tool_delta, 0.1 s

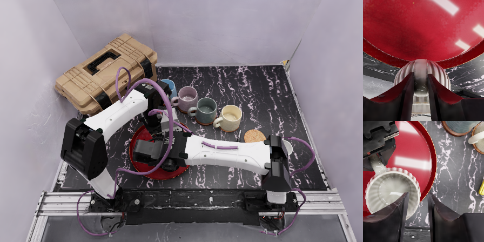R -30 654 299, 3 64 77, 98 -19 11, 27. L -101 726 348, 1 100 -5, 82 2 57, 16. Camera 852, -2 86 51, 100 3 0

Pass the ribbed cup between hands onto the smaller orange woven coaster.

R500503500493505494499 L497507506498496498484
